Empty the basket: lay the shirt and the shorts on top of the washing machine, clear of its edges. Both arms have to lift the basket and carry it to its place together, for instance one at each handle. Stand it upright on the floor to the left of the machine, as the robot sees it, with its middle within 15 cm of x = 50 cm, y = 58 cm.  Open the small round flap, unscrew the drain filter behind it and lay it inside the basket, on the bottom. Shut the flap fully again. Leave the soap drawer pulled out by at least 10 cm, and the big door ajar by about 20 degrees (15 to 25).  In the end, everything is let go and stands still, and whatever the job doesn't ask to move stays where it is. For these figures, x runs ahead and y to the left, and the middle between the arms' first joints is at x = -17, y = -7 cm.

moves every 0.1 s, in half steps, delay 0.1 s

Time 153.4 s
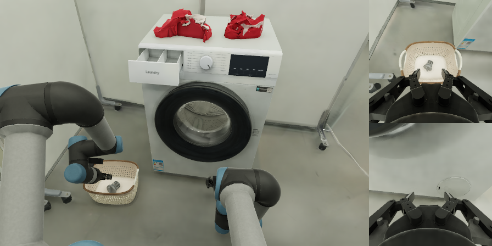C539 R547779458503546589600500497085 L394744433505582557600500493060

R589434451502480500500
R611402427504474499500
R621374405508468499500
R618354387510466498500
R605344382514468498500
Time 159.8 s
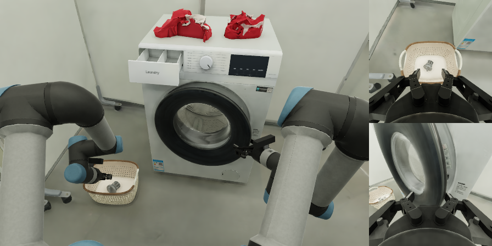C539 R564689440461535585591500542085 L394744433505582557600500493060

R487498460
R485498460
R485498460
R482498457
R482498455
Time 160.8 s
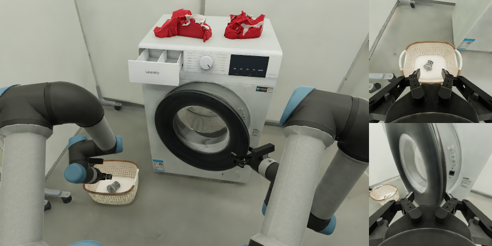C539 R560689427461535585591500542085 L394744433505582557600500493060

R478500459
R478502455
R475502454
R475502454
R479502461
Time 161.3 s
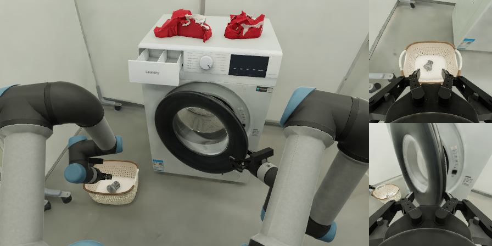C539 R557689421461535585591500542085 L394744433505582557600500493060

R485502472
R489502482
R494502489
R495502493
R506496489
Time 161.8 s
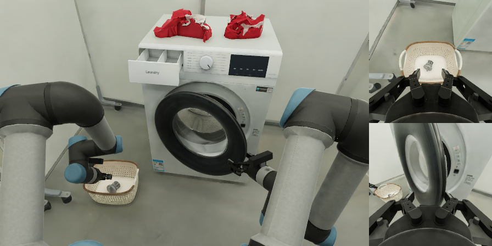C539 R555689418461535585591500542085 L394744433505582557600500493060

R516492485
R523488482
R529484483
R531484482
R530484484
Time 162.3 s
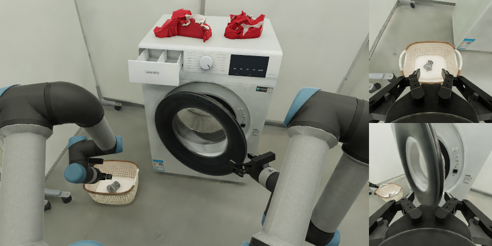C539 R557688415460535585591500542085 L394744433505582557600500493060

R525484483
R521484484
R519486482
R515486483
R513488483
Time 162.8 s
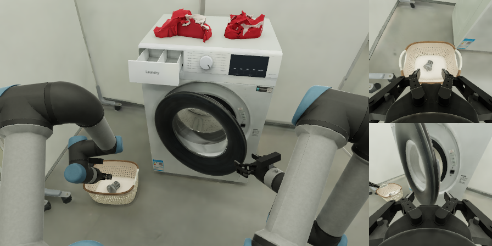C539 R561686413460535585591500542085 L394744433505582557600500493060

R514488485
R512490488
R510490488
R510492490
R508492490
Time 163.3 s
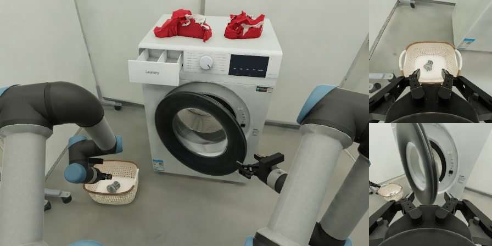C539 R562684411460535585591500542085 L394744433505582557600500493060

R508494490
R509494492
R507494493
R507494495
R507494495
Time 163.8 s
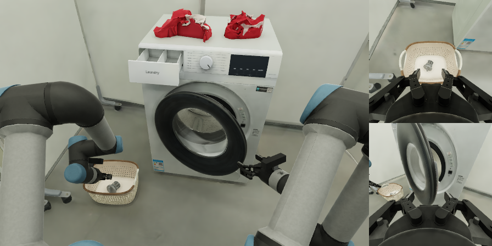C539 R563683409460535585591500542085 L394744433505582557600500493060

R507494495
R507494495
R505494493
R505494493
R505496493
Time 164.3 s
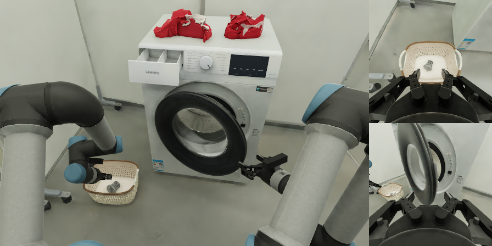C539 R564682408460535585591500542085 L394744433505582557600500493060

R507496495
R507496495
R506496497
R504496497
R504498499
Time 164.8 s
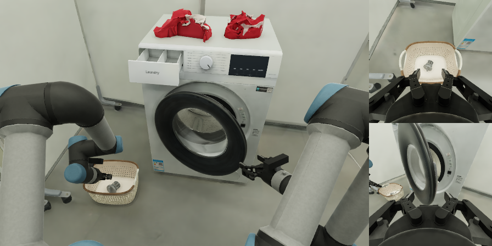C539 R564682407460535585591500542085 L394744433505582557600500493060

R502498500
hold
hold
hold
hold
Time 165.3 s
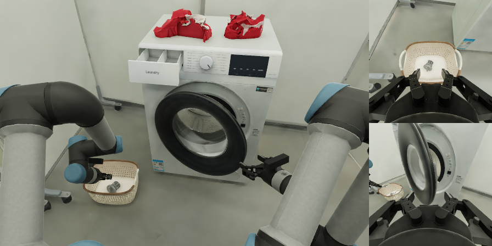C539 R564682407460535585591500542085 L394744433505582557600500493060

hold
hold
hold
hold
hold
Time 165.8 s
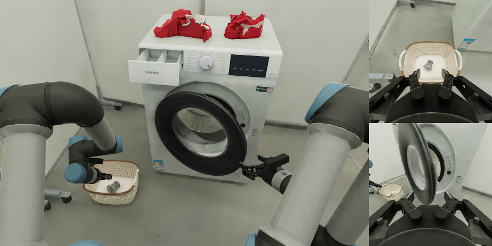C539 R565682407460535585591500542085 L394744433505582557600500493060

hold
hold
hold
hold
hold
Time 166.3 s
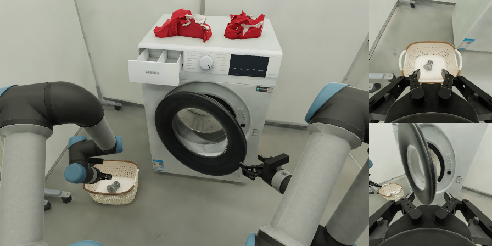C539 R565682407460535585591500542085 L394744433505582557600500493060

done
